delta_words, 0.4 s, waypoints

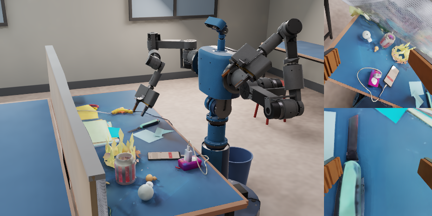R -136 737 1956, -46 86 -23, -67 -16 72, 68. L 270 381 1362, -75 60 -28, -59 -41 70, 68. Camera 828, 0 34 94, 100 0 0

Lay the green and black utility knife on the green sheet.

R right 51 near 1 tipnear 6 tipright 8 L right 0
